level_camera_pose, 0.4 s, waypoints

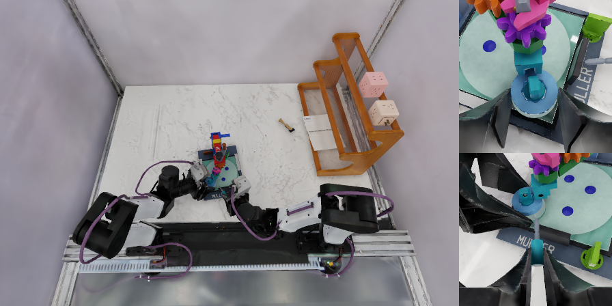R -22 877 329, -56 28 78, 83 16 53, 11. L -90 914 391, 81 37 46, 49 0 -87, 47. Camera 953, -1 87 50, 100 1 0
R494719332444528578583516553011 L478729348581537546549500413047

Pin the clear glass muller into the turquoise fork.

R494719332444527578583516553000 L477729349580537547551500414002
